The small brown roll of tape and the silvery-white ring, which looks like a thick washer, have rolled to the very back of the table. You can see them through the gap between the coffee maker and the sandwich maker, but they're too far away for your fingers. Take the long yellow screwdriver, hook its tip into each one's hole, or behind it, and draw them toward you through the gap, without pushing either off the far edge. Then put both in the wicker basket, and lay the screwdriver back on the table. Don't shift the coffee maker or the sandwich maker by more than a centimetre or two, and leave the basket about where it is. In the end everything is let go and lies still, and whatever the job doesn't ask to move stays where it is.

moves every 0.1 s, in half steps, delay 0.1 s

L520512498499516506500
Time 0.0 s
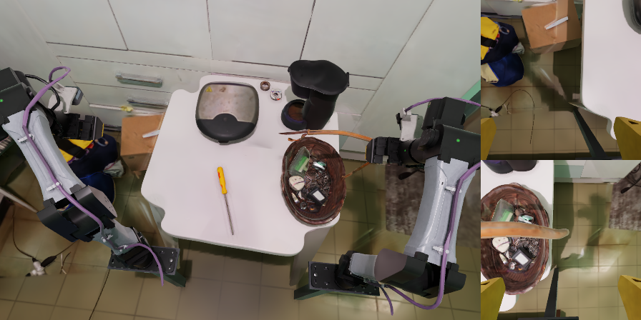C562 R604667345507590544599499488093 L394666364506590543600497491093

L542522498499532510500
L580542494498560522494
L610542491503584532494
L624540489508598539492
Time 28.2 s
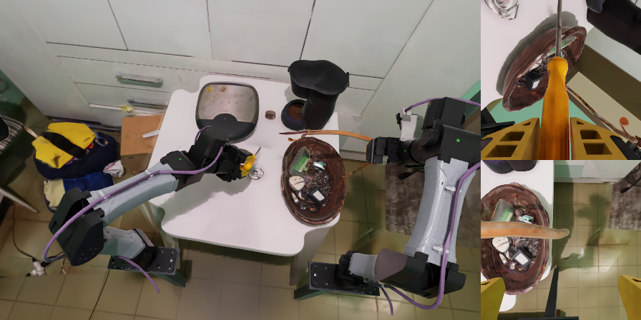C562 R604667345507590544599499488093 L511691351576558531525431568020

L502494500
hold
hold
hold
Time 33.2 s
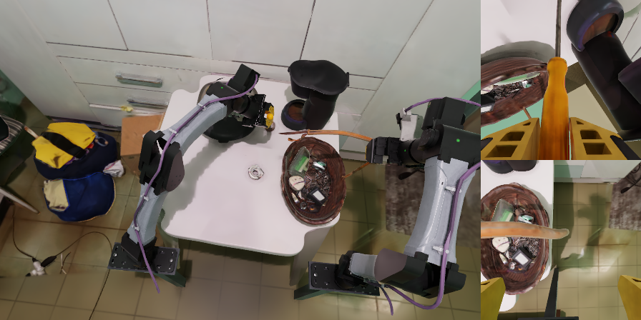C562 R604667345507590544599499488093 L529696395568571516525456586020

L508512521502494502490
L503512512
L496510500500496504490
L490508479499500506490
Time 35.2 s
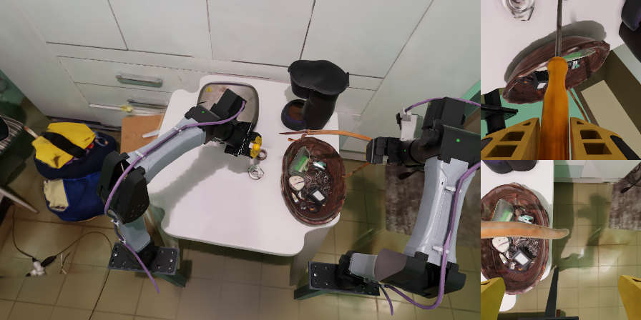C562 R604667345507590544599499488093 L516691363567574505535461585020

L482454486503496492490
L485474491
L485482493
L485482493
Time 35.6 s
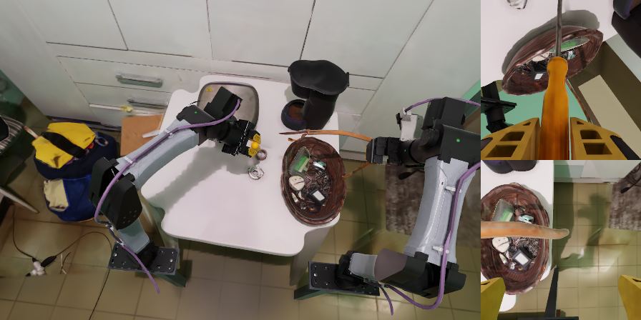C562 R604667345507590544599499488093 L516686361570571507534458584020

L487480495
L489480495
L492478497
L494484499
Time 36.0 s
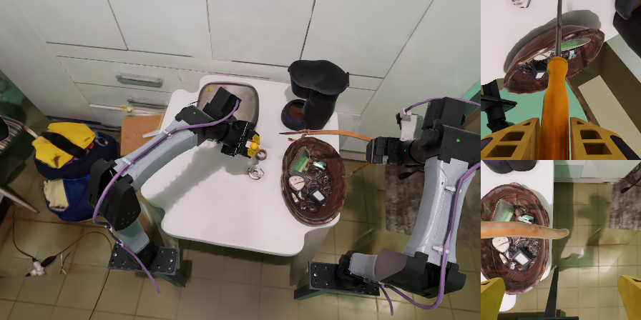C562 R604667345507590544599499488093 L515685360570571507533459585020

L496496500
L498504504
L498506504
L498504504
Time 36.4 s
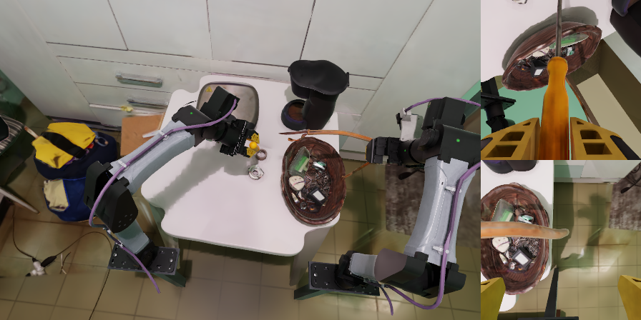C562 R604667345507590544599499488093 L514683360571570508533458585020

L500504502
L500504502
L502504502
L502504502
L502504502
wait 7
L493502491511506509490
L484500480520514516490
L462502460540526532490
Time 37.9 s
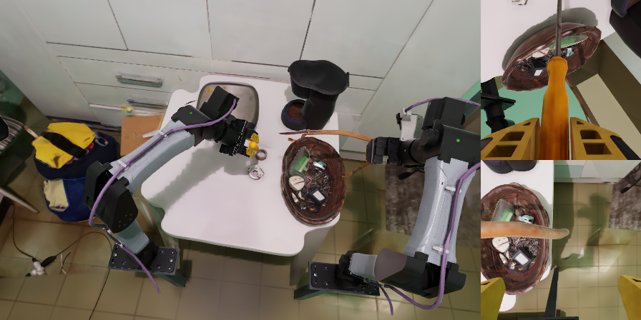C562 R604667345507590544599499488093 L514683360570571508533458584020

L442500444557536542490
L428504429572542551490
L421512432578544554490
L422538444582544556490
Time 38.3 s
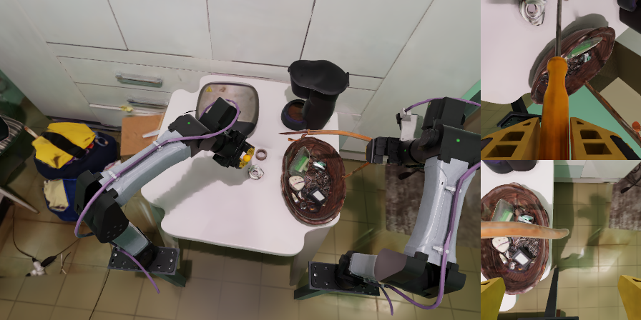C562 R604667345507590544599499488093 L508686350559580513555449566020

L425562457582544558490
L431580471584542558490
L444580486590544551490
L452580501593544547490
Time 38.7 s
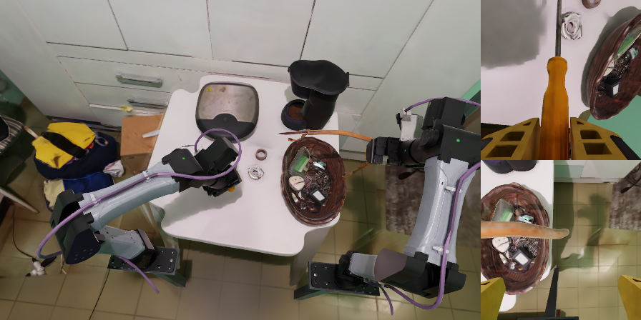C562 R604667345507590544599499488093 L496701337539589525584455531020

L457578512595542542490
L458574526597542540490
L460570536596542538490
L463566548592540531490
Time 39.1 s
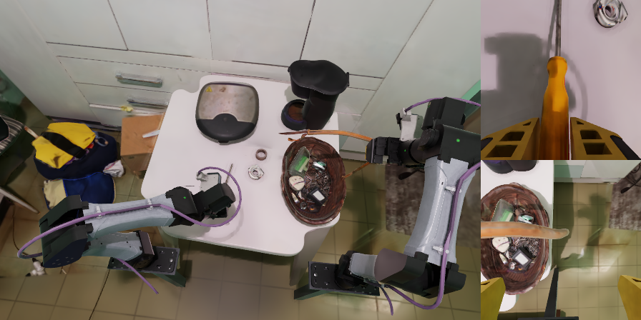C562 R604667345507590544599499488093 L486723331525585545597476491020

L467566552587536527490
L484554544566524515490
L504540536545512507490
L517512528530504497490
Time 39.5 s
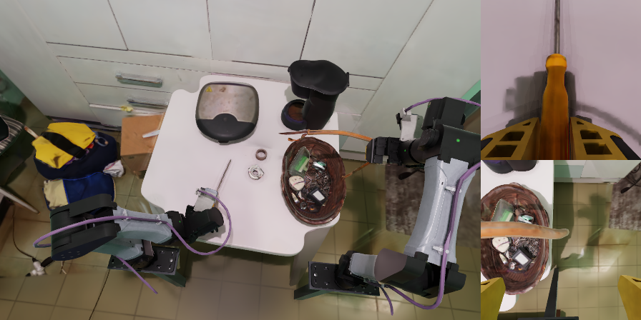C562 R604667345507590544599499488093 L478739334523572566595499468020

L516504518519502494490
L500500500500500500490
L500500500
L491500495
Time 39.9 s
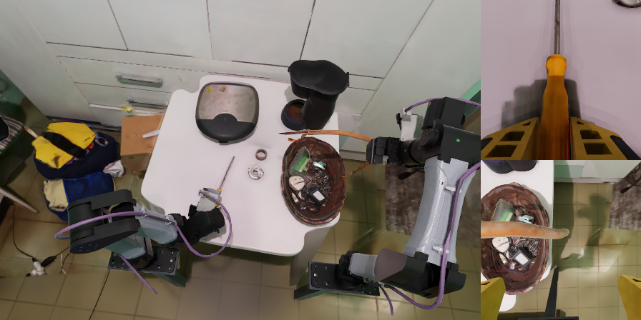C562 R604667345507590544599499488093 L480740336526567570594498467020

L493502495
L493502495
L494502497
L494502497498500504523
L494502497498500504523
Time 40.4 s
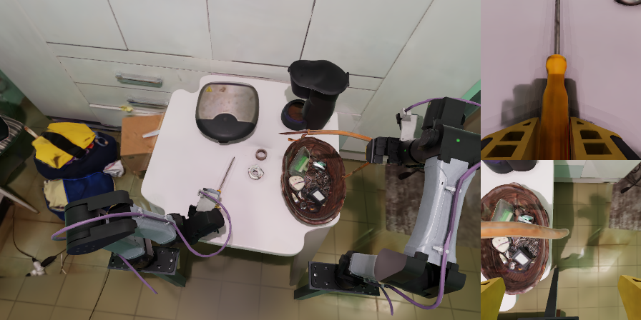C562 R604667345507590544599499488093 L480740336526568569594498467021

L496500496498500502519
L496498500
L496498500
hold
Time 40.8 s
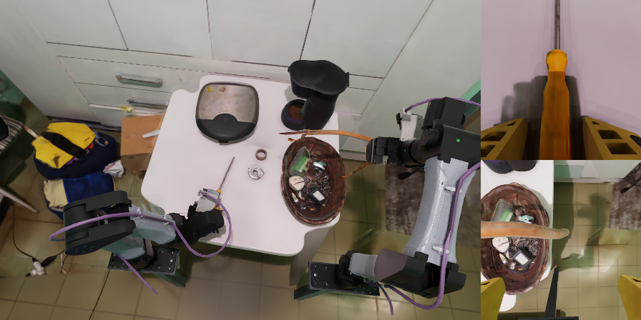C562 R604667345507590544599499488093 L479741335525569568594499466042

L498472502
L498446502
L525416524502512500507
L549400543500524502507
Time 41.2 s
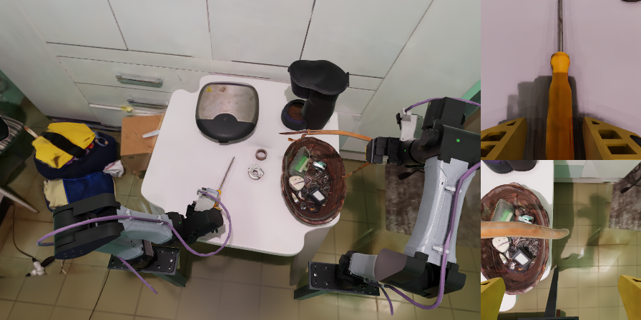C562 R604667345507590544599499488093 L479736335525570567594499466043

L578436572499546508515
L601476584497566514512
L622508590495580515518
L644508594499590506512
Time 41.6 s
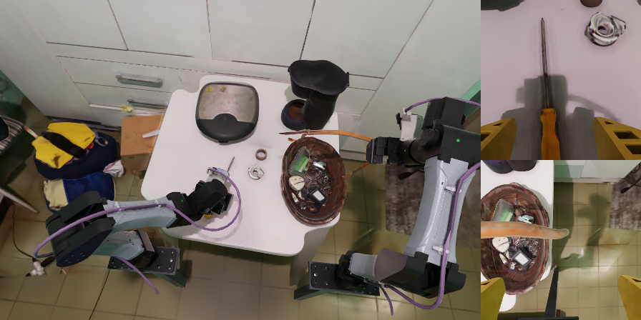C562 R604667345507590544599499488093 L488728347531575559588500453062

L657490596503590494515
L657484596509586487509
L624494568511564487505
L588508539511544489500
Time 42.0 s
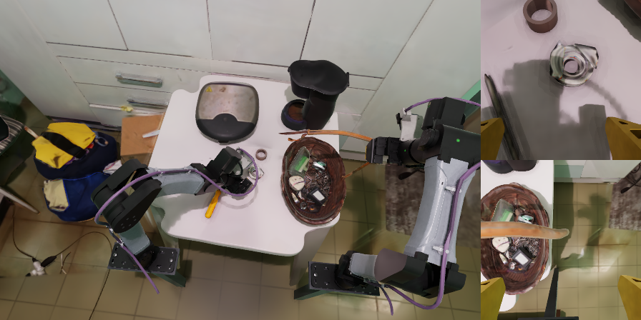C562 R604667345507590544599499488093 L506731363546579540567499425080

L552508515509526491500
L536498514511516491500
L534484519513512489500
L532482521513508489500
